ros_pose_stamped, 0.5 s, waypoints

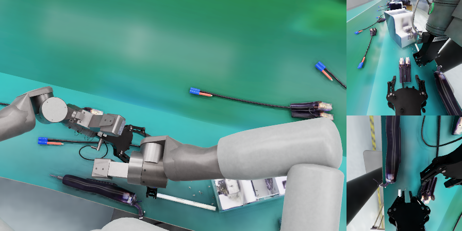R 224 63 31, 0 0 -100, 100 8 0, 15. L 302 121 43, -7 -83 -55, -100 8 0, 69. Camera 108 -16 1061, 29 7 -95, 25 -97 0
right_pose: {position: {x: 0.2236, y: 0.0634, z: 0.0308}, orientation: {x: 0.678, y: 0.735, z: 0.003, w: 0.000}}
right_gripper: {position: 0.0147}
left_pose: {position: {x: 0.3017, y: 0.1212, z: 0.0427}, orientation: {x: 0.596, y: -0.646, z: 0.321, w: 0.352}}
left_gripper: {position: 0.0693}

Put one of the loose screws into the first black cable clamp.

right_pose: {position: {x: 0.2212, y: 0.0633, z: 0.0073}, orientation: {x: 0.676, y: 0.737, z: 0.001, w: 0.001}}
right_gripper: {position: 0.0136}
left_pose: {position: {x: 0.3011, y: 0.1214, z: 0.0421}, orientation: {x: 0.595, y: -0.646, z: 0.320, w: 0.354}}
left_gripper: {position: 0.0699}
